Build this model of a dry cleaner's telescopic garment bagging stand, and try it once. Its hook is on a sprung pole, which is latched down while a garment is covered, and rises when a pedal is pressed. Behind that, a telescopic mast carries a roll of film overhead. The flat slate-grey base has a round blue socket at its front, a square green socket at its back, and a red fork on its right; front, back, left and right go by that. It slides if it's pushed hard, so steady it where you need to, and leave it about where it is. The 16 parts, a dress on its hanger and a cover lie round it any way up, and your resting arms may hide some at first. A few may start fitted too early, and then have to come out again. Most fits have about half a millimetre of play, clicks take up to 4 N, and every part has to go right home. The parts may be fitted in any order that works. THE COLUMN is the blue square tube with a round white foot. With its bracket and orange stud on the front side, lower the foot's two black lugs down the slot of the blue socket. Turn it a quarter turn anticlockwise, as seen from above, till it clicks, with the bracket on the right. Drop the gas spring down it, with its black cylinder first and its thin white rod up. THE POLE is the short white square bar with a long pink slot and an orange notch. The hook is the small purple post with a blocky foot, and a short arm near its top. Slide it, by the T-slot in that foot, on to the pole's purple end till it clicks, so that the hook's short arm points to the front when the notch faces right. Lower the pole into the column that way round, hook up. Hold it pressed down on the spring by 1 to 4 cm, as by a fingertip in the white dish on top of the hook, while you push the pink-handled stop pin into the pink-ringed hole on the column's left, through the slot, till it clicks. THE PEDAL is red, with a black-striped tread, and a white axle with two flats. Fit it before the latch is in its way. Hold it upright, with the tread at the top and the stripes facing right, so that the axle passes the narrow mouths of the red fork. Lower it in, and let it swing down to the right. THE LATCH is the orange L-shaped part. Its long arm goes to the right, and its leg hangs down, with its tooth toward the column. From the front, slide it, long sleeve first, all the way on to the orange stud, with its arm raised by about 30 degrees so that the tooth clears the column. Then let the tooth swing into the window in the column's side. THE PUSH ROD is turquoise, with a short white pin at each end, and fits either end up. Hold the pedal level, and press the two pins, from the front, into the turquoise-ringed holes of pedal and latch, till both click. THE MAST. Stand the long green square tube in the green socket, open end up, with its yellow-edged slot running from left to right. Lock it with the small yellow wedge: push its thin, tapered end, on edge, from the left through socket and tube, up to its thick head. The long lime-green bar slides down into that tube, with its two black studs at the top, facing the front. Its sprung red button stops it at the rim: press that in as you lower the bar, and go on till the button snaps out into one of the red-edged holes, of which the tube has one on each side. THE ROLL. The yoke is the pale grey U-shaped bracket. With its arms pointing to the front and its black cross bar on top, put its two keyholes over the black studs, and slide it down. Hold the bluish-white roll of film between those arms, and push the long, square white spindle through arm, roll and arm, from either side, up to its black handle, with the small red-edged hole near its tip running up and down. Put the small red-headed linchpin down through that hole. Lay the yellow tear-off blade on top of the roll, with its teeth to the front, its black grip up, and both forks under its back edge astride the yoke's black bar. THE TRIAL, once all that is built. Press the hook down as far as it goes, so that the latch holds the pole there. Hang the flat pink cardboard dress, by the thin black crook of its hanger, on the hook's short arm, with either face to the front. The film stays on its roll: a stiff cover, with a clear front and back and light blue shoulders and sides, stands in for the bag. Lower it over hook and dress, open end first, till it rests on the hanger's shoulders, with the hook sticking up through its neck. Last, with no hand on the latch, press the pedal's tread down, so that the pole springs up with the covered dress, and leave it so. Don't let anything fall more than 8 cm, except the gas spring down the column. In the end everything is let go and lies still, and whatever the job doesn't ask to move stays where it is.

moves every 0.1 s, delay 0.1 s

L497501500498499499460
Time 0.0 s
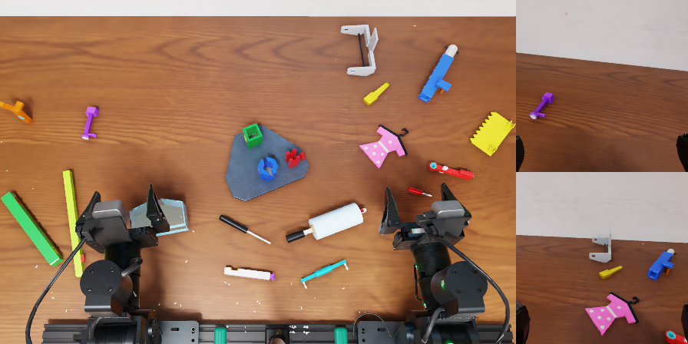C570 R567681308491510599600497509092 L440680305488512598599493513092

L495502499497499499460
L490505499492498497478
L487504498490498495500
L486500498488499494500
L488491499491500493500
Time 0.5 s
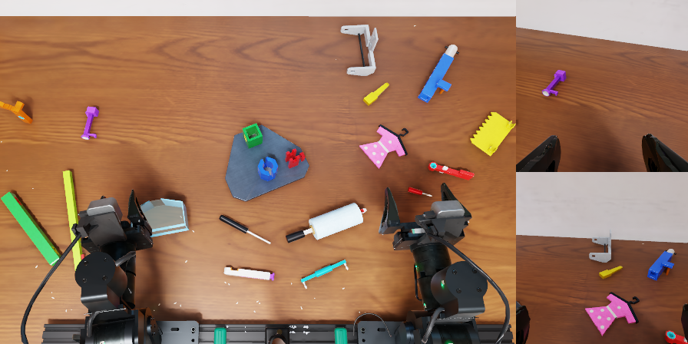C570 R567681308491510599600497509092 L435687304482525595598492521049

L489491500490501493500
L490493500490502493500
L489492500490502494500
L489491501490502495500
L487491502490502495500
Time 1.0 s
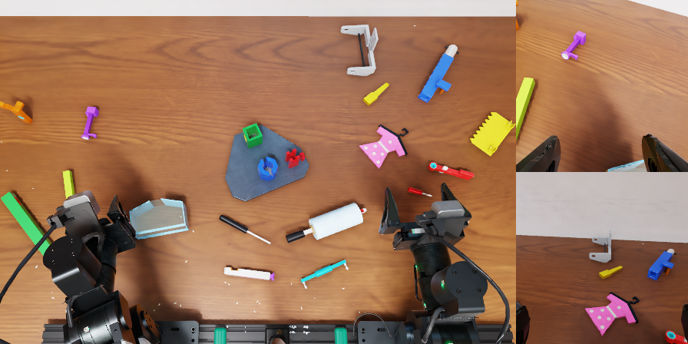C570 R567681308491510599600497509092 L426692302481549585594485530049

L485492503490501495500
L483493503489501495500
L482493503488500495500
L478494503487499495500
L474495503486499495500
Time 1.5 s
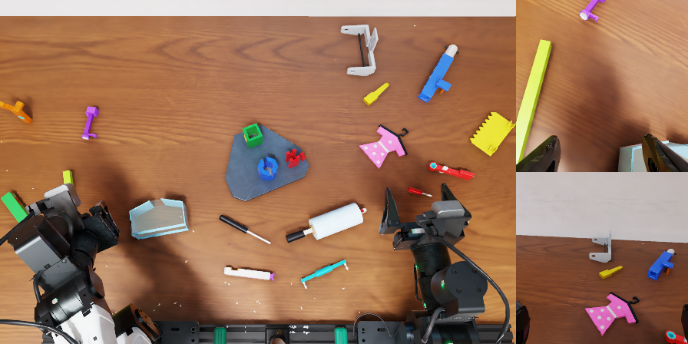C570 R567681308491510599600497509092 L420696300484568571591482537049

L471497503485498495500
L470497503485498495500
L469498502484497495500
L466498502484497496500
L464500502483496497500
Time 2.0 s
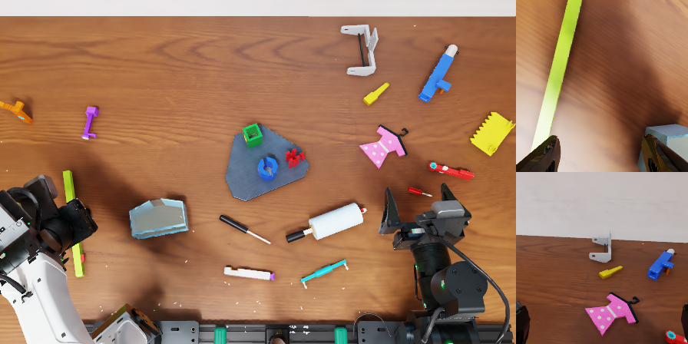C570 R567681308491510599600497509092 L411701298494587548586480547049

L463501501482496497500
L463502499481495497500
L462503499481495497500
L461504499481495497500
L461505499481495496500
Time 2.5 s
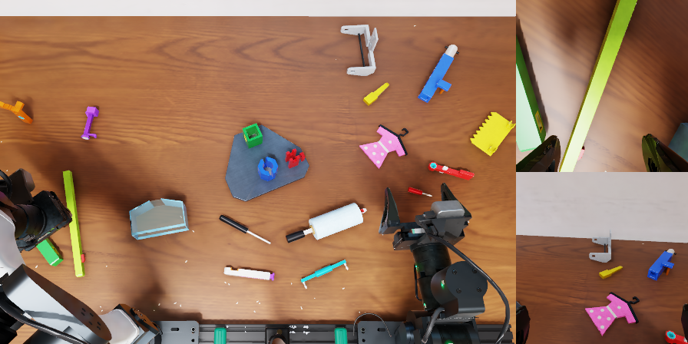C570 R567681308491510599600497509092 L400705296504598520581485557049

L462505498482495497500
L465504498484495497500
L470502499487496499500
L474502500489496500500
L477501500491496500500
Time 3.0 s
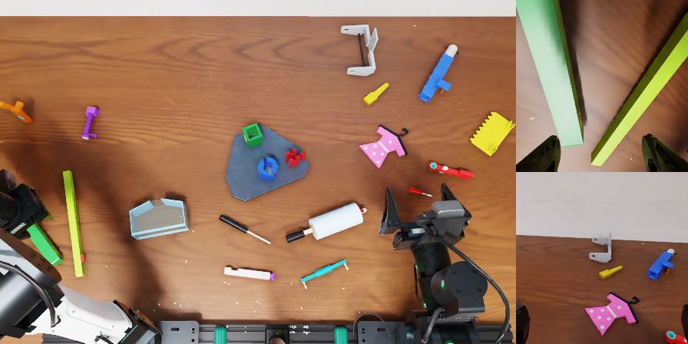C570 R567681308491510599600497509092 L390709295513599496577492563049

L479501500492496500500
L481501500493496500500
L482500500493496500500
L483500500494496500500
L483501500494496500500
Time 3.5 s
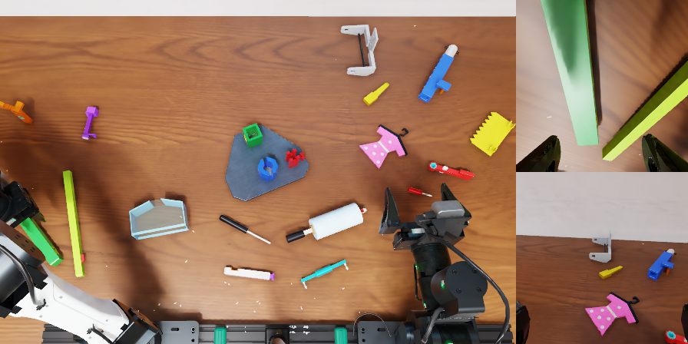C570 R567681308491510599600497509092 L386711294518597485575496566049

L485500501495496501500
L488500501497497502500
L490498501499497502500
L491498502499498502500
L492498502
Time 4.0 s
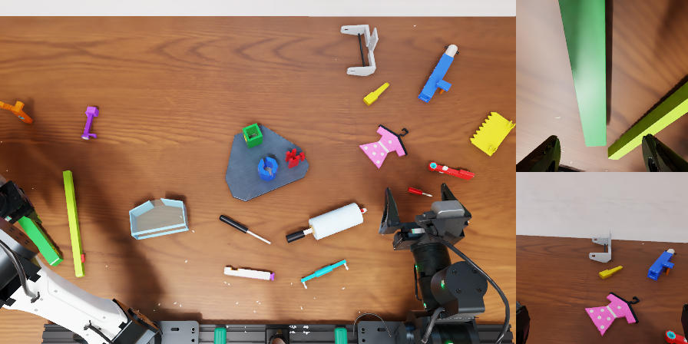C570 R567681308491510599600497509092 L384711294519596481574498567049

L492498502
L494499501
L496499500
hold
hold
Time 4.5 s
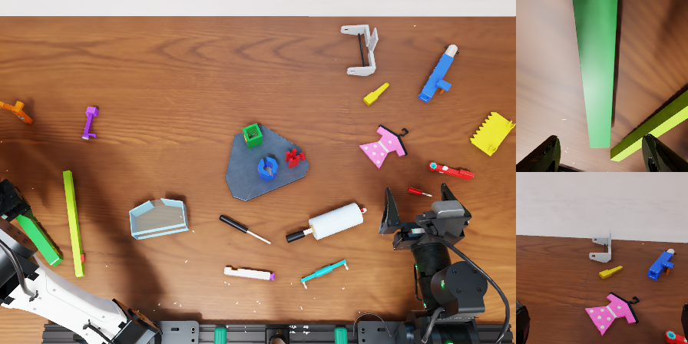C570 R567681308491510599600497509092 L382711294518596481573500568049

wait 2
L501503500
L501507499
L502514498501500500500
L502521497
L507525493500499499500
L509525492
L509519492
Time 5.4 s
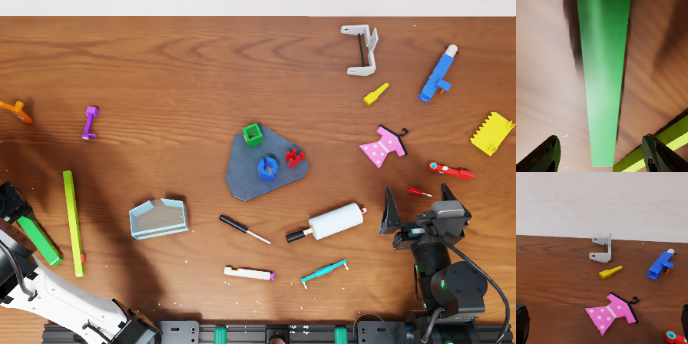C570 R567681308491510599600497509092 L381716294516597483573501569049

L509516493
L509516494
L509516494
L509513494
L509513494
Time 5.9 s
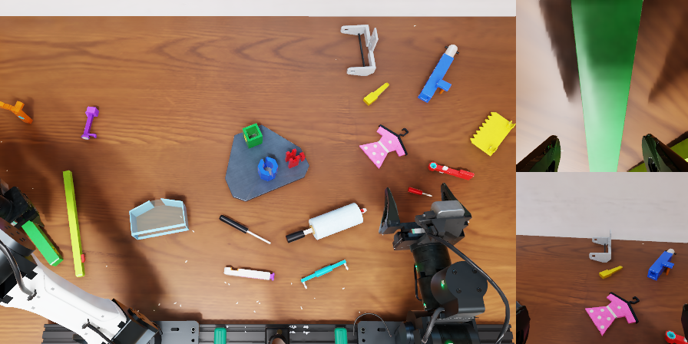C570 R567681308491510599600497509092 L381720293516597483573501569049

L508513494
L508514494
L509512494
L508511494
L508509494
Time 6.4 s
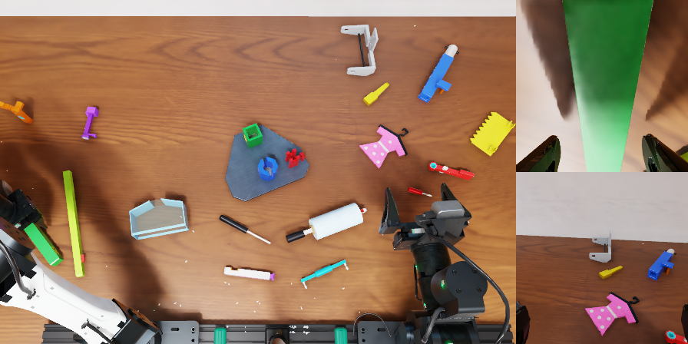C570 R567681308491510599600497509092 L382722293516597483573500569049

L507508495
L508508495
L507507495
L507507495
L506505496
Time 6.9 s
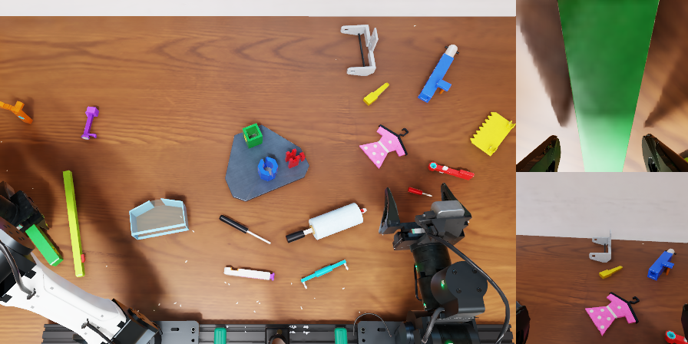C570 R567681308491510599600497509092 L383724292517597482572500569049

L503503498
L502501499
hold
hold
L500500501500500500460
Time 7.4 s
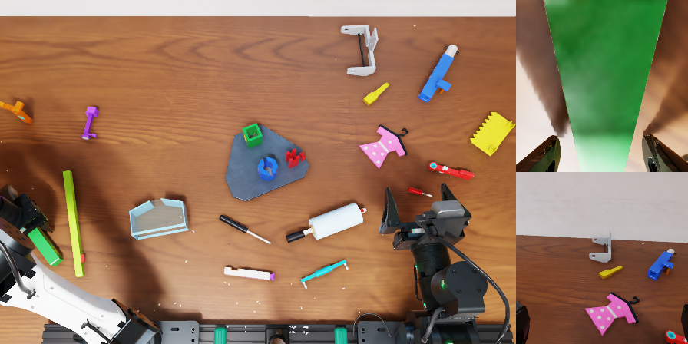C570 R567681308491510599600497509092 L384725291518597481572500569049

L500500501500500500460
L499499501500500500473
L500499501500500500479
L499499501500500500479
L499500501500500500479
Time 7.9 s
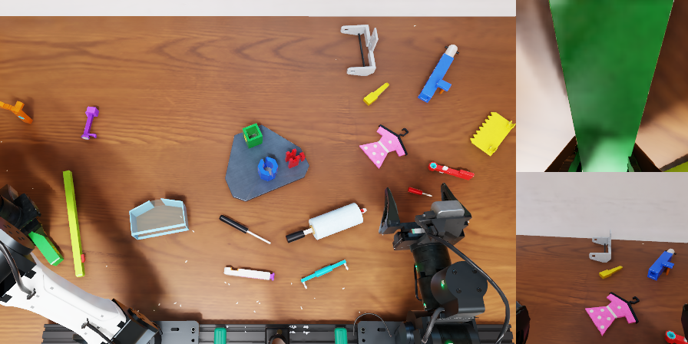C570 R567681308491510599600497509092 L384725291517597481572500569022

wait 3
L499500501
L499500501
L499500501
L499500501
hold
hold
L499499501
L499500501
hold
R499500501500499499500 L500497501
R498500501500497498500 L501494500
R492501504499493496500 L501485500
R488502506498489493500 L501476500
R485504508497486491500 L503471503
R483503509497484490500 L503469507504501503490
R480501510498483490500 L512463512508502506490
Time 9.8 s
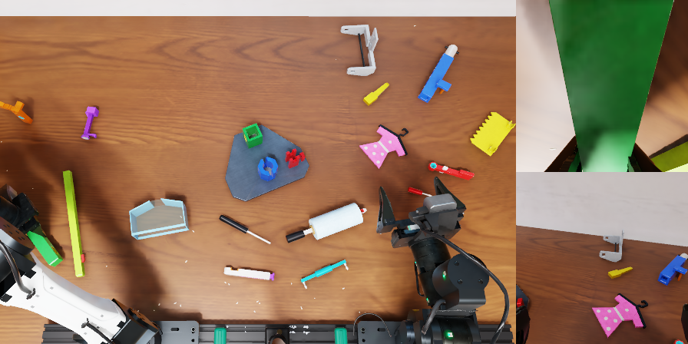C570 R563682310482513598598492519092 L385722290520596479572500569022

R480499510499482490500 L520456517511502509490
R485493508501486492500 L522462514510502507490
R486491508501488493500 L529468512510501505490
R486489509503488493500 L534473510510501504490
R486489511503488493500 L539469513512501505490
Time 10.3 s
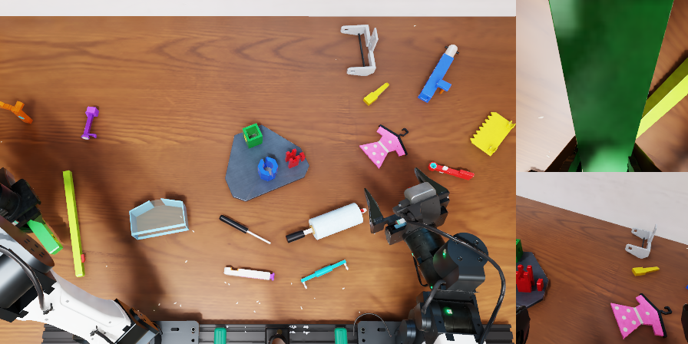C570 R557685313466520592592484537092 L390710295512599487574500567022

R489490507502491495500 L529473512511501505490
R489491508502491495500 L529474511511500505490
R488489510503490495500 L533477511511500505490
R487492512502489494500 L540473513512501506490
R489491509503491495500 L532476511511501505490
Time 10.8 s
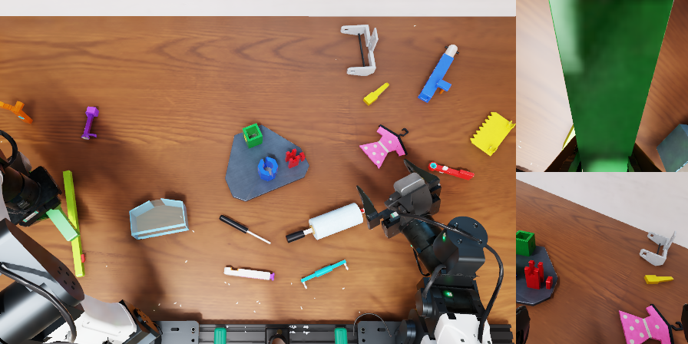C570 R553687316457525587585479548092 L402700303502600501577498564022

R488490511503490494500 L532477510511500505490
R486490513503488493500 L534480510511500505490
R483491516503486493500 L540477512513501506490
R485491512504488494500 L531480508511500506490
R484492513504488494500 L530481507511499506490
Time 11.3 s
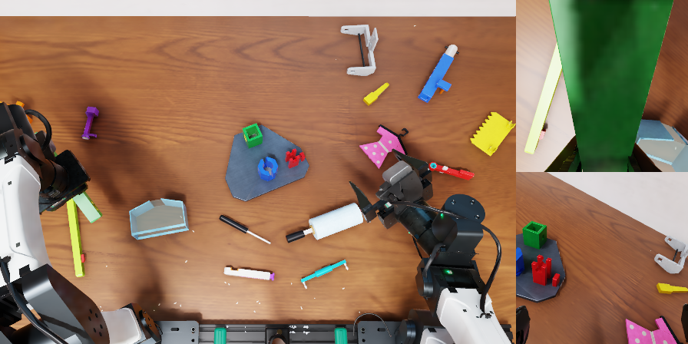C570 R550688320449530581578475558092 L414692309495599515580494560022

R482493515503486493500 L532483508511499507490
R480493519503485492500 L537482510512500508490
R483493515504487493500 L528484505510499507490
R483496514503487493500 L526486505511498507490
R482498516502486493500 L527487506512498508490
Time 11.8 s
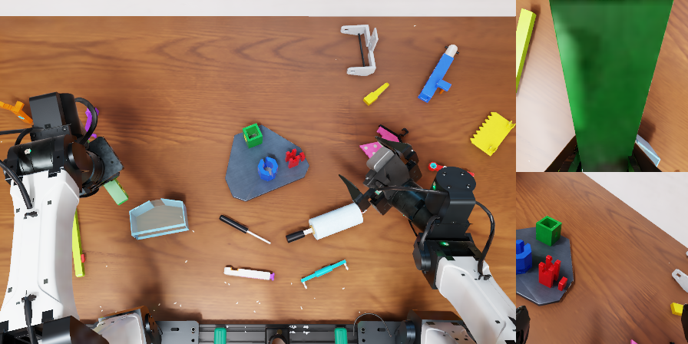C570 R544690325440536572565470569092 L428686317488594531583492556022

R479498520502484492500 L534486509513499509490
R483496516503487494500 L523488504510497507490
R482496517504486494500 L521490505511496508490
R481499518502485494500 L524490507513497509490
R478501522502483493500 L531489510515498510490
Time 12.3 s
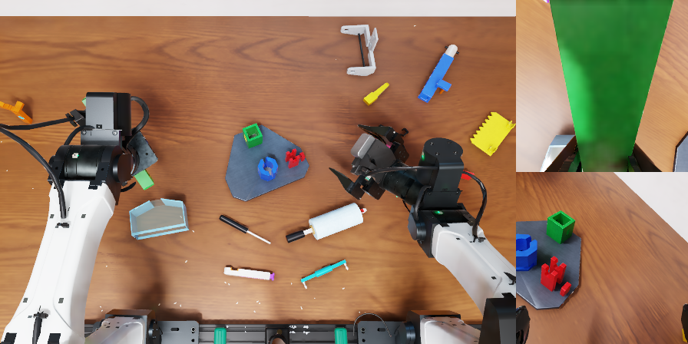C570 R539692331434542562552467579092 L441682323482588543585492552022

R482497516504487495500 L518491503511497508490
R482497517504486494500 L516493504512496509490
R480500520502485494500 L520495507513497510490
R477502526503483493500 L529496511515498511490
R482499518504487495500 L516500505509497509490
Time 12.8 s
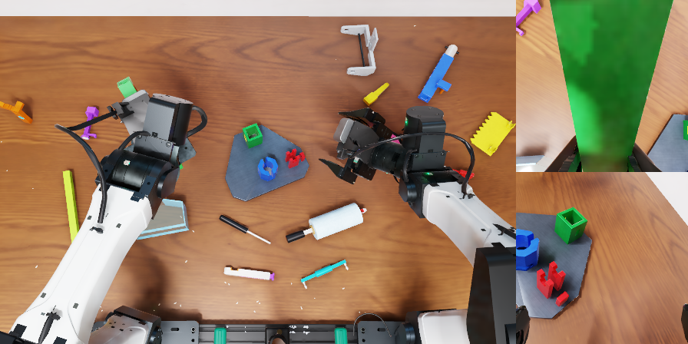C570 R531696339428551547534466588092 L457679331476576561588490547022

R482499518504487495500 L514503505509496510490
R480501521503486495500 L518502508512497510490
R476503527502484494500 L528503511514499512490
R482501519503487495500 L514504504509498510490
R482501520504487496500 L513504504510497511490
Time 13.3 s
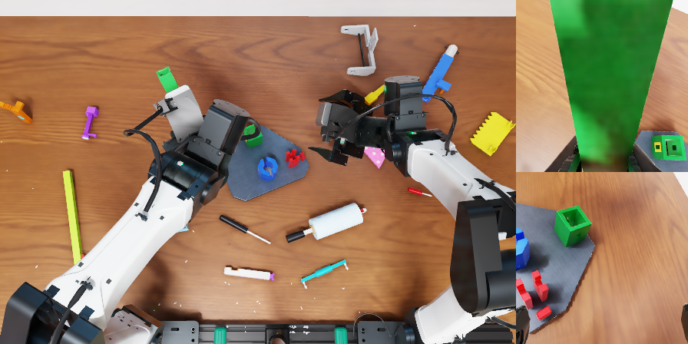C570 R526699346426557536519466592092 L469680336472566570589491544022

R480502523503486495500 L517503508513497511490
R476506528502484494500 L527506510514499512490
R481504521504487496500 L514506504509498511490
R482504522505487496500 L512506504509498512490
R481506524502486495500 L517504508512498512490
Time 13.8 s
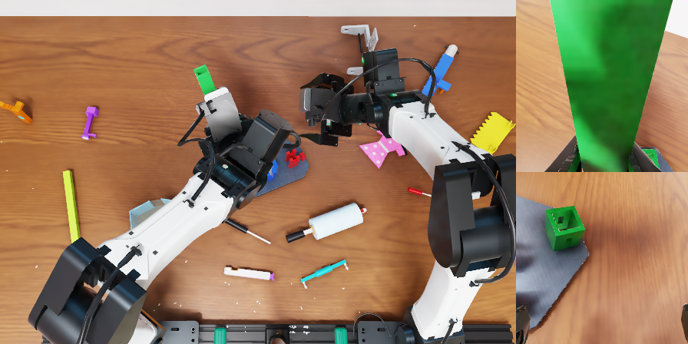C570 R519702355426564523500466594092 L480683343467551580590492542022

R478508529502485495500 L525508509513499513490
R483506521504489497500 L514505503508499512490
R487504515505491498500 L509502502507498511490
R491502511503493498500 L509498504509498509490
R491503512502494498500 L513502504508499509490
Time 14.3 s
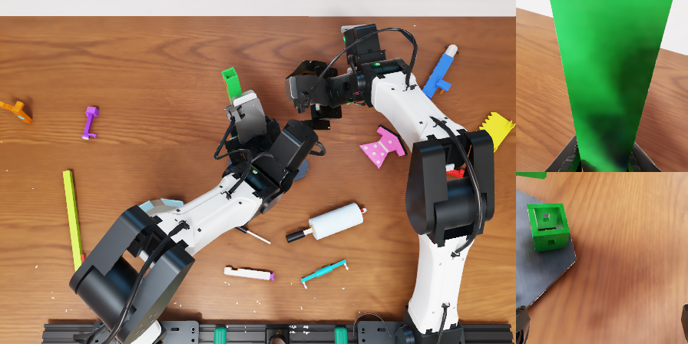C570 R514704362427567514487466593092 L489688347465539585591494541022

R491505510501495498500 L511502502506500510490
R492504507501496499500 L506497500505499508490
R494503504 L503496499504499507490
R495502502 L502497498503499505490
R496502502 L502499498503499504490
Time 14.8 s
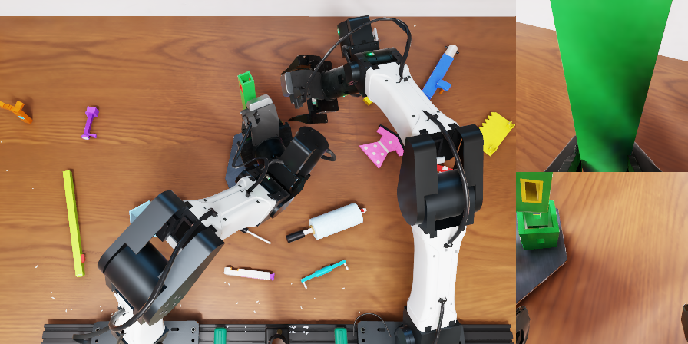C570 R513705364428568512483466592092 L494692350463531588592497540022

R496502502 L502500498503499504490
R496502502 L502500497502499504490
R497502501 L500500496501499504490
R497501500 L500499496502499503490
L500496496502499502490
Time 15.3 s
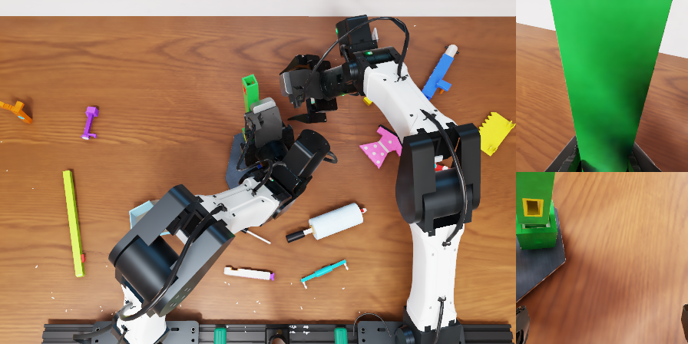C570 R512705365428569511482466592092 L495695350463530588592498540022

L499496495501499503490
L499495495501499503490
L499495495501499503490
L499495495501499503490
L499495495
L498496496
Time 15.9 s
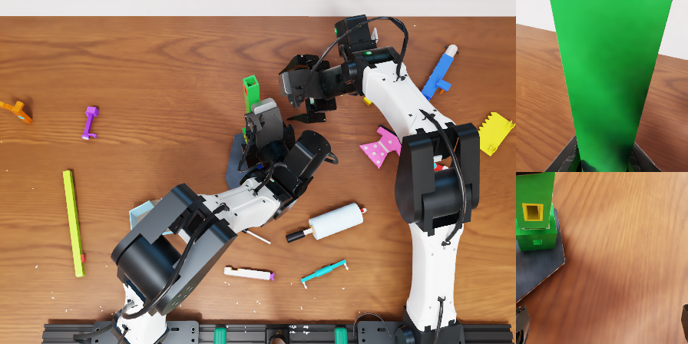C570 R511705365428569511481465592092 L495695350462529588592498540022

L498496497
L498497498
L498498498
L499498499
L499498499
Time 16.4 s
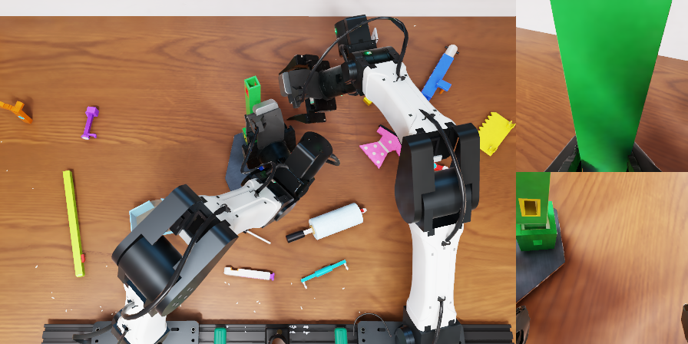C570 R511705365428568511481465592092 L495695350461527588591500541022

L499498499
L499498499
L500497500
L500496500
L500496500
L500497500
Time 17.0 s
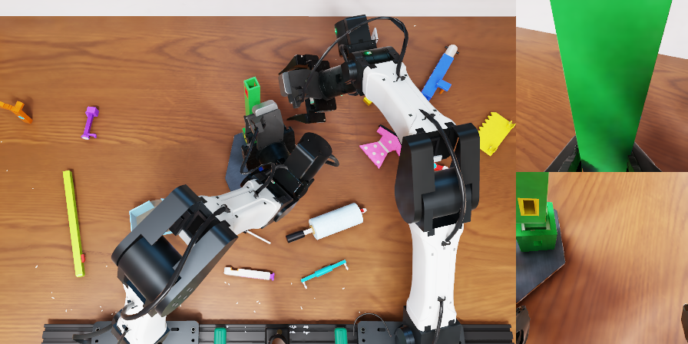C570 R511705365428568511481465592092 L494695349461527588591500541022

hold
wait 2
L499501501
L497502502
L497503503
L498504503
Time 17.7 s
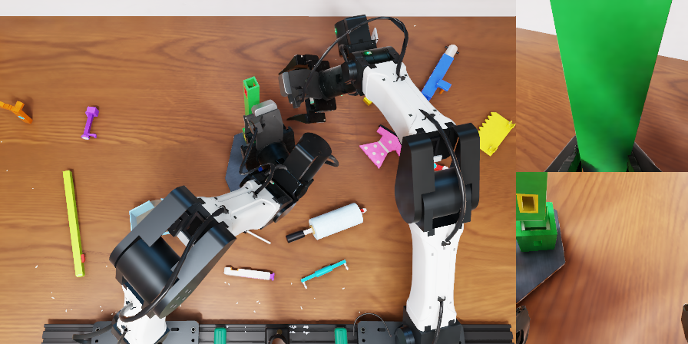C570 R511705365428568511481465592092 L494695349461527588591500540022

L499506503
L498508503
L498509503
L498509503
L497510503
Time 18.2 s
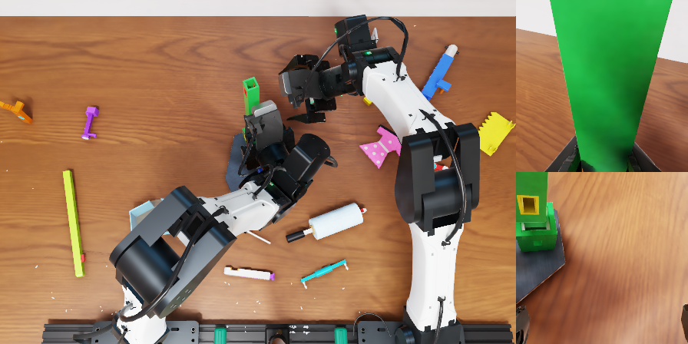C570 R511705365428568511481465592092 L495694349462527589592499540022

L497510503
L497510503
L497509503
L497509503
L498509503
L499509502
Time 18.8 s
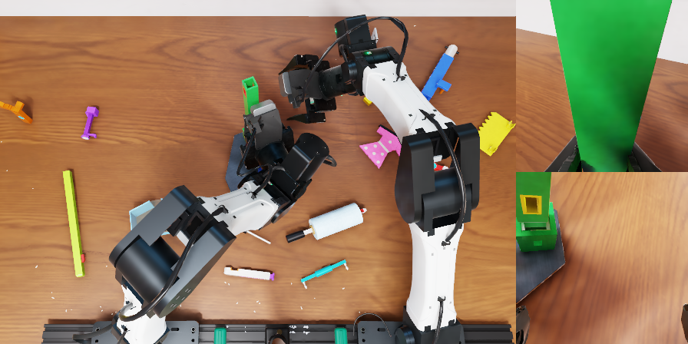C570 R511705365428568511481465592092 L494694350462527589592498540022

L500508501
L500504501
hold
hold
hold
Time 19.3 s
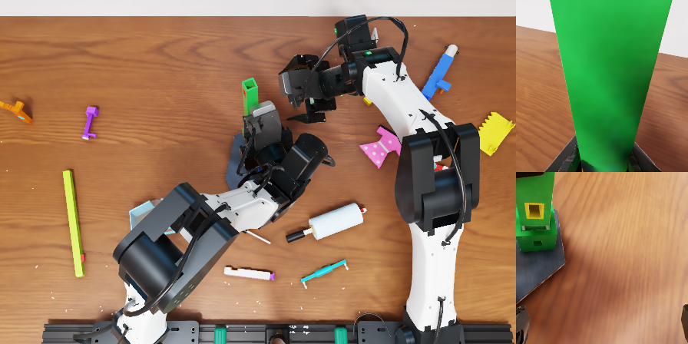C570 R511705365428568511481465592092 L494697350462528588592500540022

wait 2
L500500500
L500502500
L500503500
L500504500
L500504500
L500503500
L500502500
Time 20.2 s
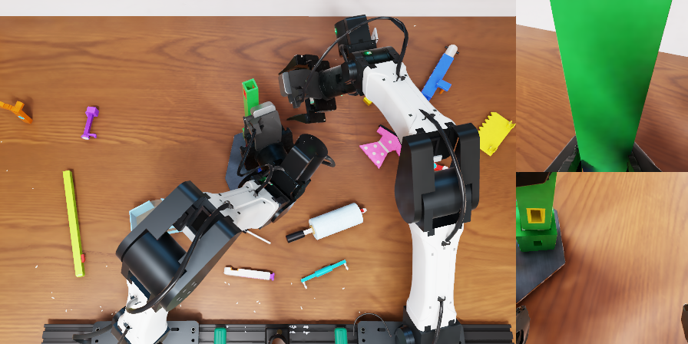C570 R511705365428568511481465592092 L494698350462528588592500540022

L500501500
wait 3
L500501500500500500509
hold
L500503500
L500505500
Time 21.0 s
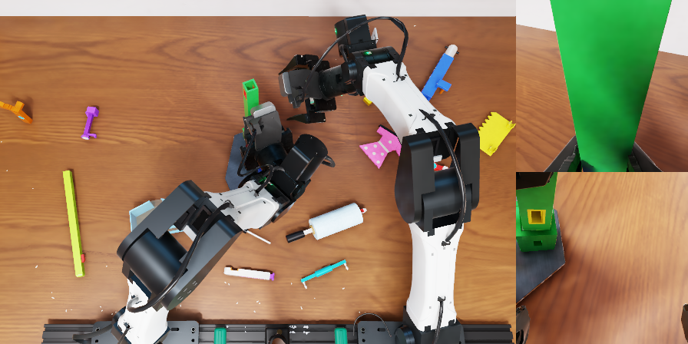C570 R511705365428568511481465592092 L494698350462527588592500540023

L500508499
L500511499
L501516499
L501519498
L501519498497502501500
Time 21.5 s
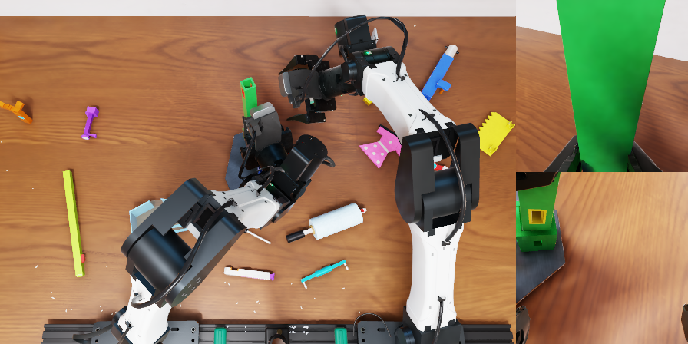C570 R511705365428568511481465592092 L494699351460525588591499542023

L502515498497502500500
L501514498
L502517498
L502519498498502500500
L501520498497502500500
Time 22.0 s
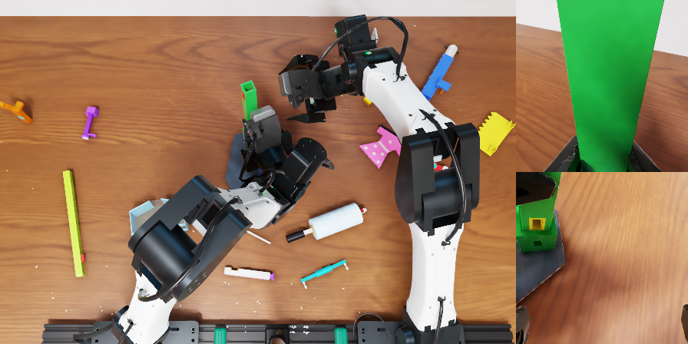C570 R511705365428568511481465592092 L493701351459524588591499542023

L501520498496503500500
L502520498495503499500
L502520498495504499500
L502520498495504499500
L502520498495504500500
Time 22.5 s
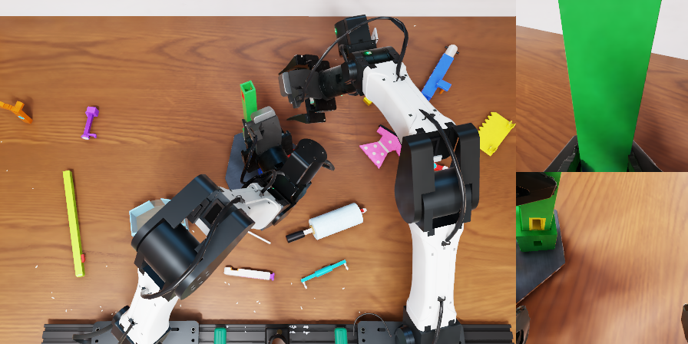C570 R511705365428568511481465592092 L493701351458522588590498543023

L502520498494504500500
L502520498494504500500
L502520498494504499500
L501509499497502500500
L500498500500500500500
L500499501499500500500
L501500501497502500500
L501499502497502500500
L501499502496503500500
L501499503496503500500
L501499503496503499500
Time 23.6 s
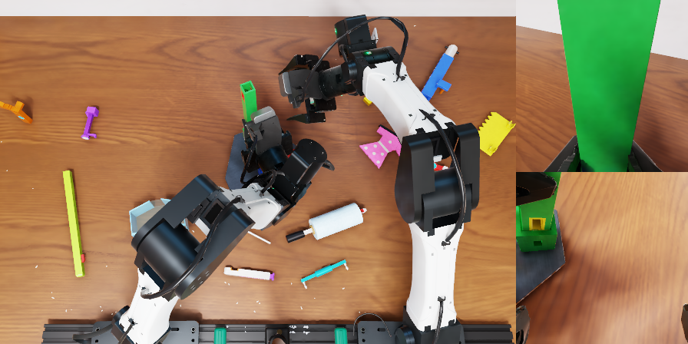C570 R511705365428568511481465592092 L493701351458523588590499543023

L501498503497503499500
L500498503497502499500
L500498502497502499500
L500498503
L500498502
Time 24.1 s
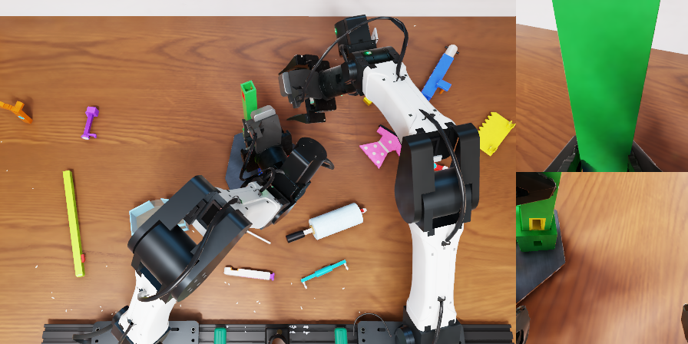C570 R511705365428568511481465592092 L493701351460525588591500542023

L500498502
L500498502
L500498502
L500500501
L500501500500500500500
L502503498
L503505497
L503505497
L503506497
L503506497
L503506497
L503506498
L503506497
L503506498
L503506498
L503506498
L502506498
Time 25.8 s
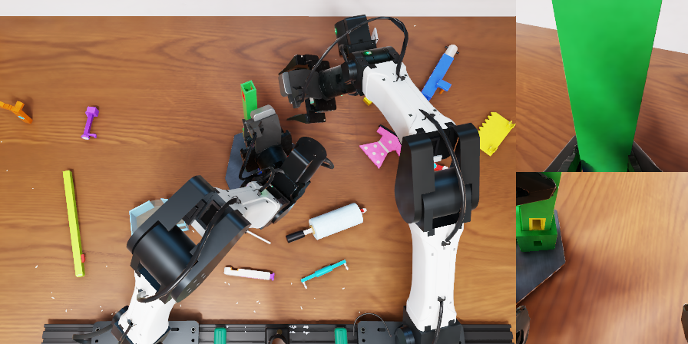C570 R511705365428568511481465592092 L493701351459525588591500542023

L501506499
L500502499500500500500
L500499500
L499499501
L498499502
L499499501
L499499501499501501500
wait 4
L500500500
L500501500500500500500
L500503500
L500505500
L500506500
L500506500
L500506500
L500506499
